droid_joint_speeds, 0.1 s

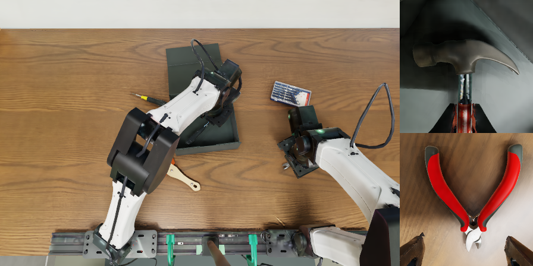R joints 7 84 43 -44 9 69, 238 -253 46, 9 -15 -98, -90 -43 -1, 63. L joints -35 129 101 -54 2 7, 378 -13 37, 9 -8 -99, -67 -75 0, 10. Camera 64 34 789, 33 0 -94, 0 -100 0

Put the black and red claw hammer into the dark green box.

[-0.01, 0.06, -0.05, 0.12, 0.01, 0.00, 0.32, 0.01, -0.14, -0.43, 0.57, 0.02, 0.01, 1.00]
